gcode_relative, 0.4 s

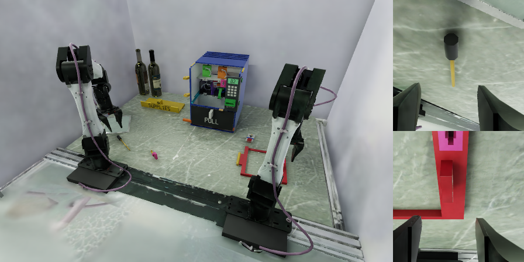R 255 -372 71, -2 -1 -100, 7 -100 1, 41. L 202 394 62, -11 -18 -98, 87 -49 -1, 45. Camera -447 -266 627, 77 29 -58, 35 -94 0

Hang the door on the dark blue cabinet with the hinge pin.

T2 G91 G1 X1.9 Y2.0 Z-20.7 A-0.8 B0.0 C0.5 S44.9
